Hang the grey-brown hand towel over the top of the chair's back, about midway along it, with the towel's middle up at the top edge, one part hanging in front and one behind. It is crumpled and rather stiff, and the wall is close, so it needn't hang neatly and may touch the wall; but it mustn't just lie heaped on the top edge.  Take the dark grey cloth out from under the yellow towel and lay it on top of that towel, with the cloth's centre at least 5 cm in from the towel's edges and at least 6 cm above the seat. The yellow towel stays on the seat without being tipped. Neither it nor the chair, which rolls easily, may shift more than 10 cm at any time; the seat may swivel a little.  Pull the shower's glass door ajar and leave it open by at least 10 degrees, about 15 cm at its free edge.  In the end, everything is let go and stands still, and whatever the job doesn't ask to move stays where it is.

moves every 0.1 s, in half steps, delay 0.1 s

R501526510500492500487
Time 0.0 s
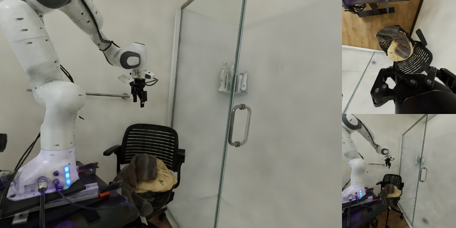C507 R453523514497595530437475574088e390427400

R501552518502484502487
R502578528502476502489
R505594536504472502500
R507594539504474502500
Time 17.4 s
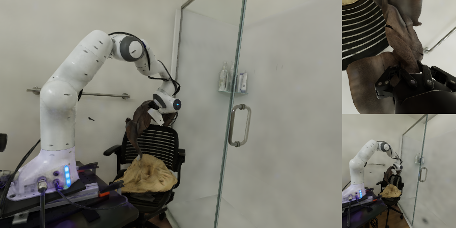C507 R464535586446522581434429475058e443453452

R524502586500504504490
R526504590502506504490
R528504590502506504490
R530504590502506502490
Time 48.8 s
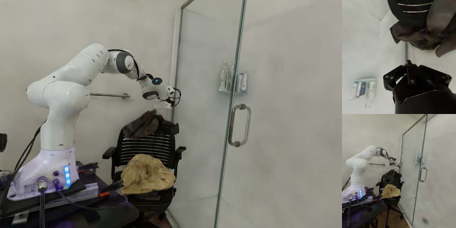C507 R498531616526556579405501531000e426466475

R444496436496488502500
R430492415492484501500
R426486408492484501500
R419484400490482501500
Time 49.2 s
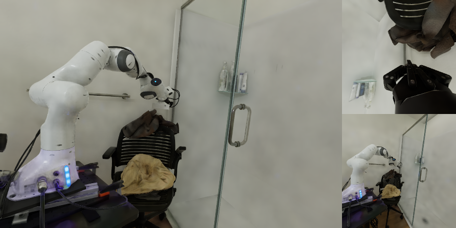C507 R494531612523556580404499528000e427461471

R413486395490482499500
R415492398490482499500
R409498399490480497500
R407504401490480497500
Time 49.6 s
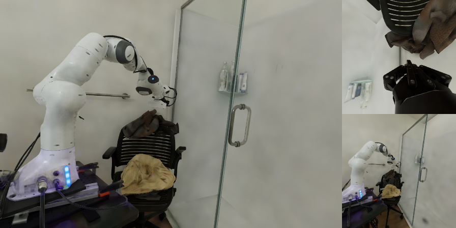C507 R485530602517557580402498522000e428452463

R408506409490480497500
R406512415490480497500
R399516423490480497500
R403518431492480497500
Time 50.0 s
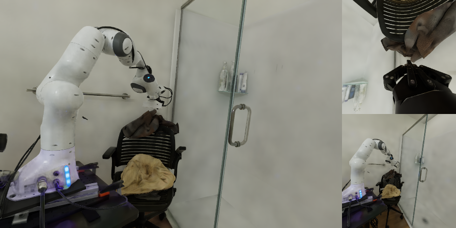C507 R474532593512560579401499516000e426445456

R400522441494478498500
R400526447494478498500
R405526455496478500500
R404530463496480500500
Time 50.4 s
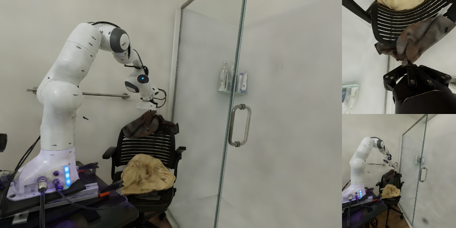C507 R461536588506562578400499509000e423442453

R404534469496480500500
R410532475498480498500
R407534479498480498500
R405536483498480498500
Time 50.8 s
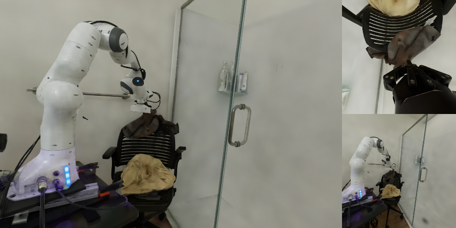C507 R449543585500564577400498502000e422442453

R413536486498482498500
R413540488498482498500
R417542490498482498500
R422540492500482498500
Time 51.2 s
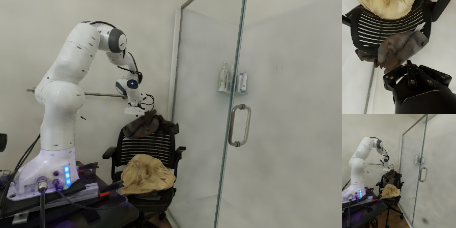C507 R436548584495566575400498495000e419442455

R444530492500486498500
R452524493500488498500
R460518493502490498500
R462516495502490498500
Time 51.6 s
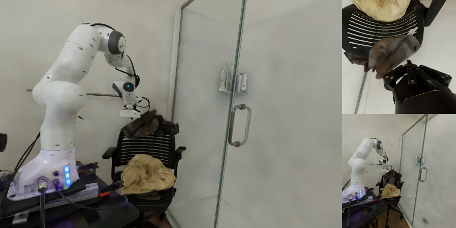C507 R427554584491567574401498490000e418443457

R464514495502490498500
R470512496502492498500
R474508496502492498500
R478506496502492498500
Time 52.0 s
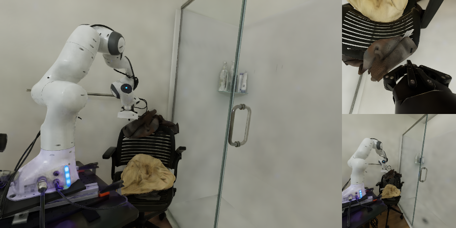C507 R422556584489567573401498487000e416444458

R478506496502492498500
R478506496502492498500
R480506497504494498500
R486502497504494498500
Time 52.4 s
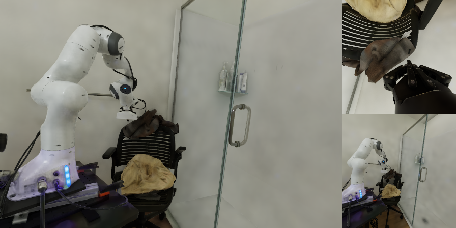C507 R420558583488568573401498485000e416444459

R492500497504496498500
R496496500
R496496500
R496494500
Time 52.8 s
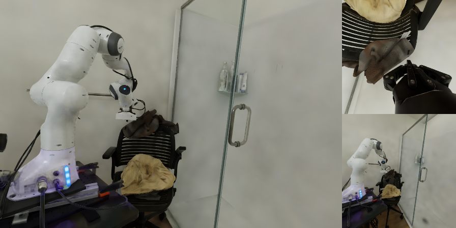C507 R419559583488568573401499485000e415444459

R496494498
R496494498
R498494496
R498494496
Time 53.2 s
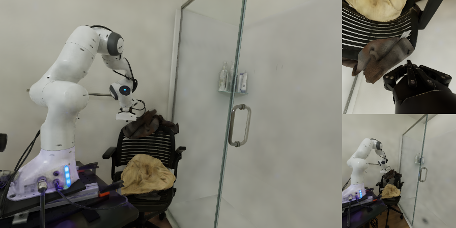C507 R419559584487567573401499484000e415444460

R498494494
R498494494
R498496494
R498498494
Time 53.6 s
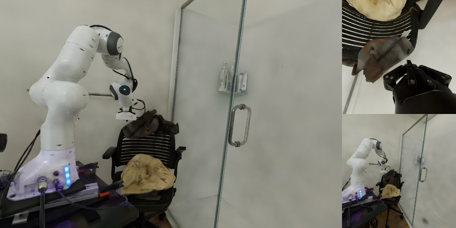C507 R419558584487566574401499484000e415444459

R500500496
hold
hold
hold
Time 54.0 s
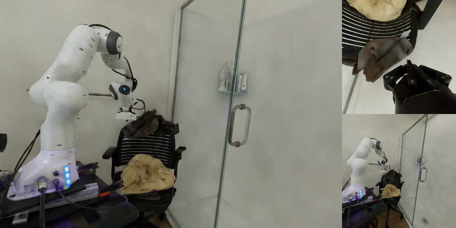C507 R418558583487567574401500483000e415444459

hold
R501510514
R502522526496500500500
R503532538
R504540550
R506550557492500499500
R510554559492502499500
R514560555490504499500
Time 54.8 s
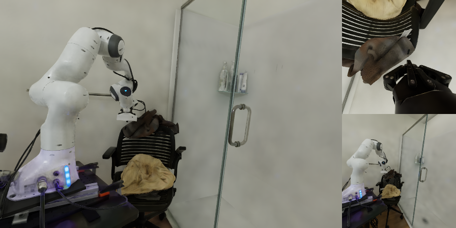C507 R418561587486567573402500481000e416447462

R514560553492506499500
R519562545492506499500
R521564540494506500500
R526566534494506498500
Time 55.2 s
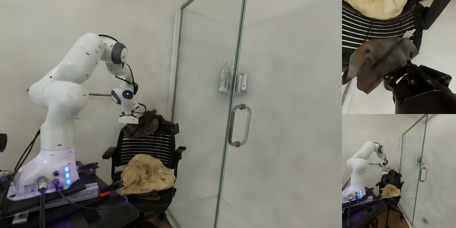C507 R419567592485568572402499480000e418453468

R528566532496506498500
R528566532496506498500
R528564534498506498500
R530564534
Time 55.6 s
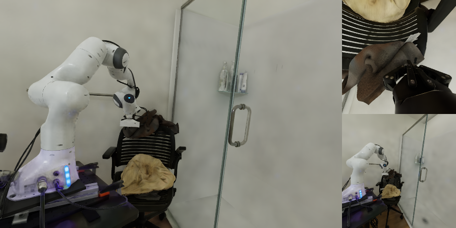C507 R422573594486569571402499482000e419457471

R538574535498506498500
R544582535498506498500
R552592536498508498500
R560600534496508498500
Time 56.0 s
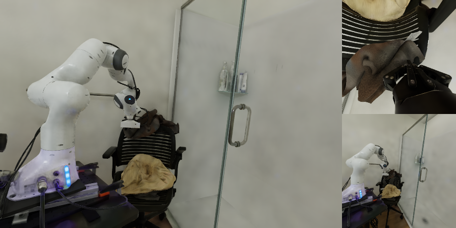C507 R423575596486568572402498483000e418459473

R568610535496510496500
R576618536494510496500
R576616534494510496500
R584620532494510494500
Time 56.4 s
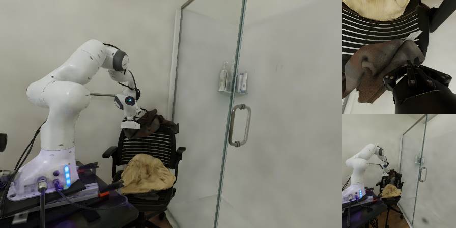C507 R423576598486567573401497483000e418460474

R584618530494510494500
R584618528492510493500
R584618526492512493500
R584618526492512493500
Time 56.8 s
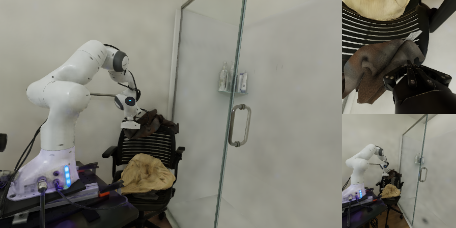C507 R422576598486567573401497483000e418461475

R584618526492512493500
R584618526492512493500
R584618526492512493500
R584618524492512493500
R584618524492512493500
R584618524492512493500
R584618524492512493500
R584616524492512493500
R584616524492512493500
R500500500500500500500
hold
R500500498
R502504500
R502506502
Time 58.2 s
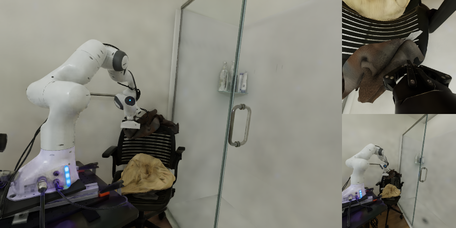C507 R422575598486567573402498483000e417460474

R502506504
R502506504
R507488490
R512468479
R518444477504502500500
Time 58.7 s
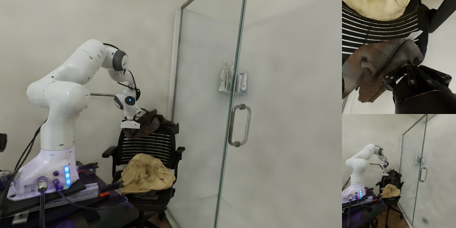C507 R422575598486567573402498483000e417459474

R522424478506504500500
R519414487510504501500
R515412493512506501500
R513420509514506503500
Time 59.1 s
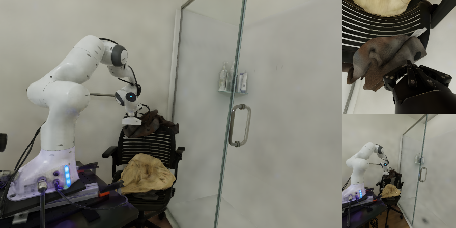C507 R426565597487564576401499484000e417454470

R514430523516506501500
R514454527514504499500
R510474527512504499500
R508490527508504499500
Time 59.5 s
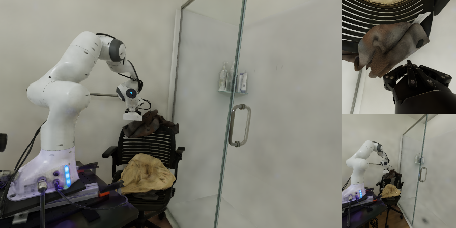C507 R428555600489558581401498488000e416451466

R506496527506502498500
R506498529504502496500
R506502529504502496500
R506504530504502496500
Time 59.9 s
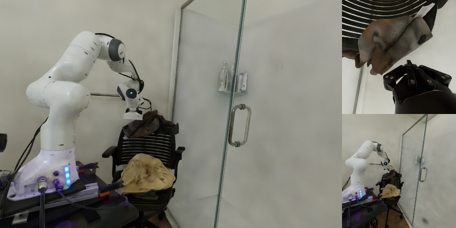C507 R429552602490555583401498489000e415451467

R506510527
R504514522
R505516518
R503516514
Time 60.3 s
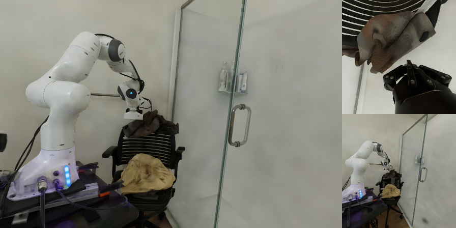C507 R429551604491553584401499490000e415451467

R503514514
R501514512
R501512512
R501510508
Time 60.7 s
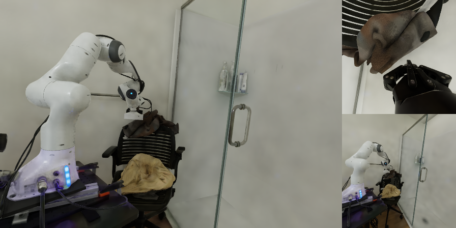C507 R429552605491553584401499490000e415452468

R502506504
hold
R502500496
R502498494
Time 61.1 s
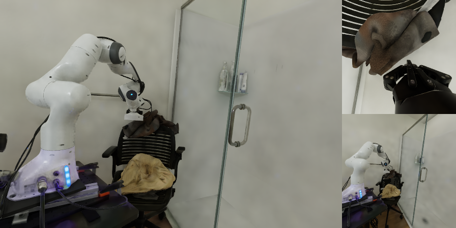C507 R429553607491553584401500489000e415454470

R500498494
R500498496
R500498496
R500496498
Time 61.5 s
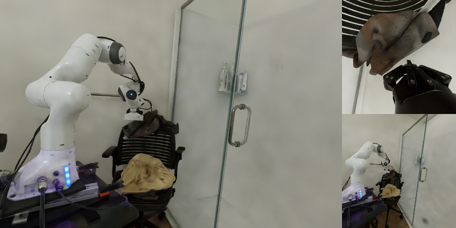C507 R430553606492553584401500490000e415454470

R500496498
R498496498
R498496498
R498496498
R498496498
R498498498
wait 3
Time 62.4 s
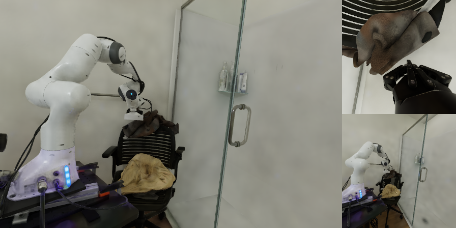C507 R430553606492553584400500490000e415453470

hold
R501516492505504514500
R501532486510508527500
R501546482513510537500
R505554480517510541500
R507554482517510541500
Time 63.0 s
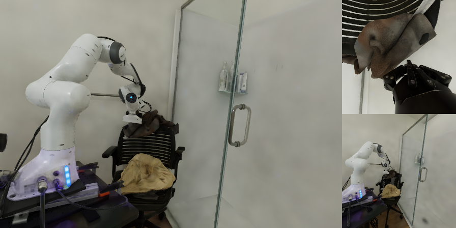C507 R429556605490551586401492493000e415453469

R507548486517510539500
R503540492514508535500
R500526498510506525500
R498520500510504523500
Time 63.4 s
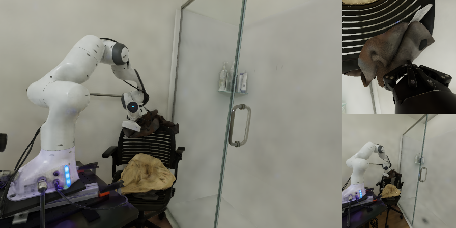C507 R431564602486543589403474498000e420455469

R496514502511504521500
R496516502511504521500
R498520500511506521500
R500522500510506523500
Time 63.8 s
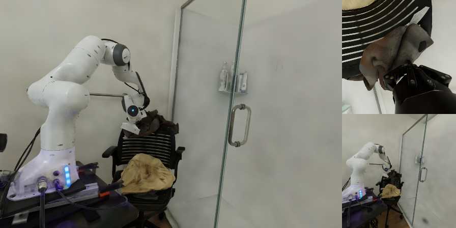C507 R430566601485539591406467499000e421456470

R500520502509504521500
R500514504507502517500
R500508506507502513500
R498502506505502508500
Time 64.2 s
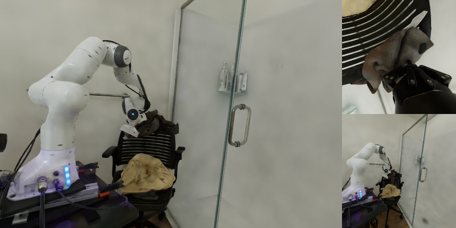C507 R430569600485537592408462500000e422457470

R498500506505500508500
R498500506506500506500
R498500506506500506500
R500502504504500506500
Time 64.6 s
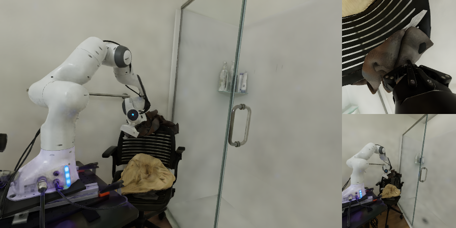C507 R430568600484536592408460500000e423458470

R500504504
R500504502
hold
hold
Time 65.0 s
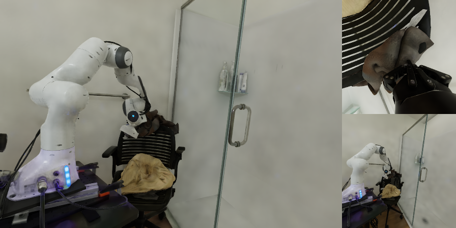C507 R430569601484534593409458500000e424458470

hold
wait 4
R502504502
R504510504
R504516504
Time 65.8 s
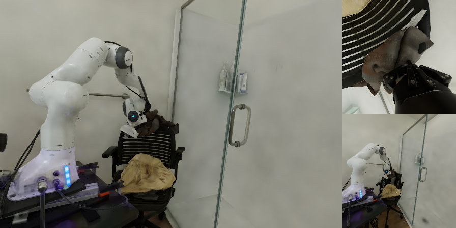C507 R430569601484534593409458499000e424458470

R506520504
R506526506
R508530507
R508536507
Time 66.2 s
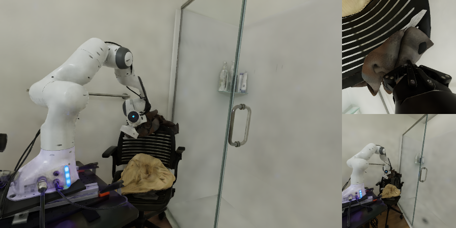C507 R430569601483533593409458499000e424459471

R510540505500500498500
R512544505
R500500500500500500500
R500500500
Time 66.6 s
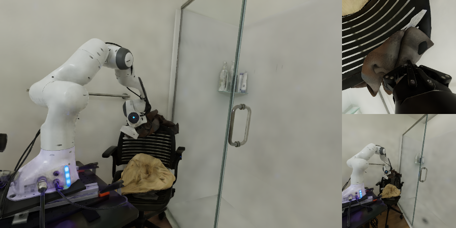C507 R430570601483532593410457498000e425459471

hold
hold
hold
hold
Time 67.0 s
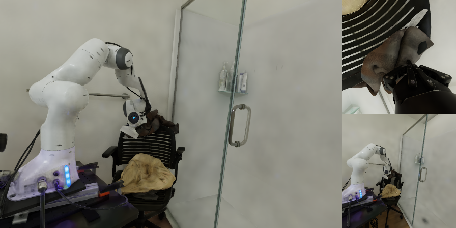C507 R430569602483532593410457498000e425459471

R498482494
R499460488
R496440494
R494422500
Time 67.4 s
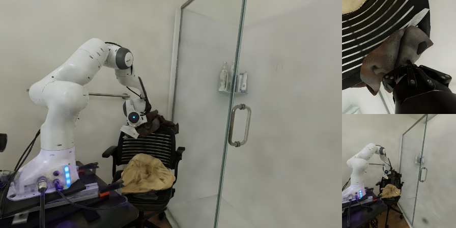C507 R430569602483532593410457498000e425459471

R494434506
R494456506
R495478508
R497494510
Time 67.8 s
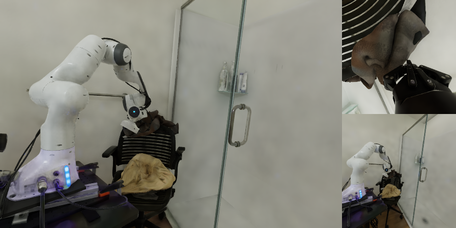C507 R429558604482530594410457497000e423455468

R499500512
R499502514
R501504514
R501508512
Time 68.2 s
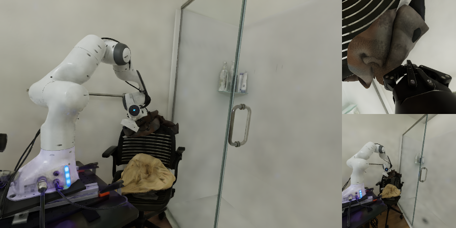C507 R429557606482530594410457497000e422455468

R501510508
R502512504
R502512502
R502512502
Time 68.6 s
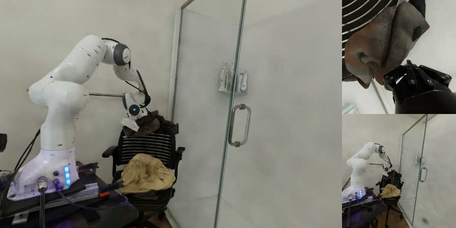C507 R429556607482530594410457497000e422455469

R502512502
R500510502
R500506502
R502504500
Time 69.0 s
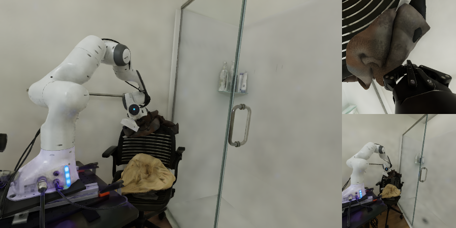C507 R429557607483532593410457498000e422456469

hold
hold
hold
hold
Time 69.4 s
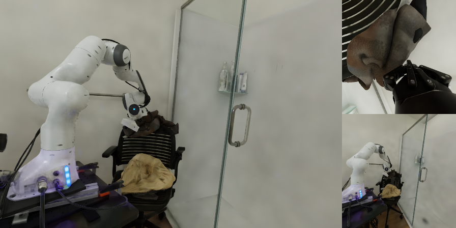C507 R429558607483533593410457499000e421456470

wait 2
R498504500
R500510500
R500516500
R500520500
R500520500
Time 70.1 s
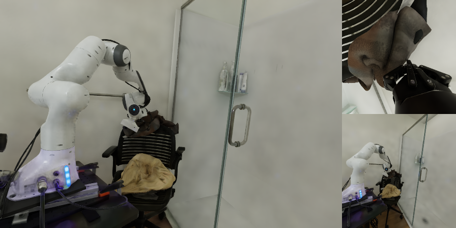C507 R429559607483534593410457499000e421456470

R500520502
R502518504
R502520502
R502526500
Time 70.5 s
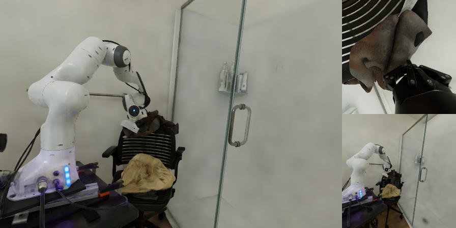C507 R429561606483534592410457499000e422457471

R502530500502500498500
R502536498
R504538498
R504544496
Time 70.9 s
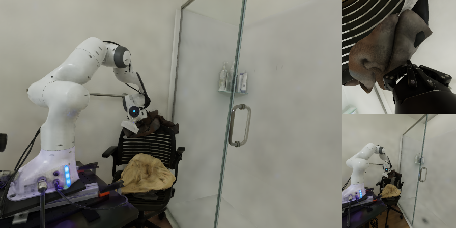C507 R429562607483533593410457499000e422458471

R504548494
R505552492
R500500500500500500500
R500500500
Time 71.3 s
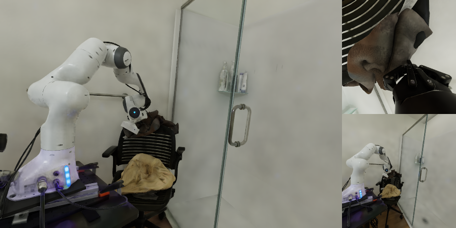C507 R429562607482532593410456498000e422459472

hold
hold
R500504496
R500504496
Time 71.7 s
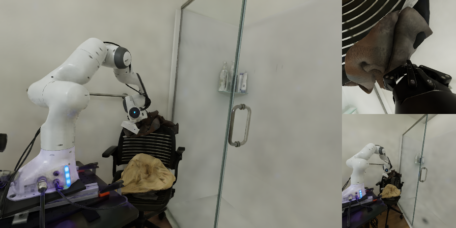C507 R429562608482532593410456498000e422459472

R500504496
R500504496
R498484500491496489500
R498466504481492479500
R499450508472490470500
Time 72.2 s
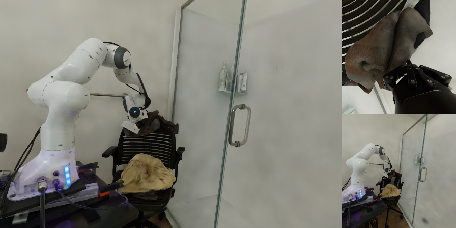C507 R429562608482535592409459498000e421458472

R499434514470490468500
R498432526472490466500
R498444534474490466500
R499470544476490468500
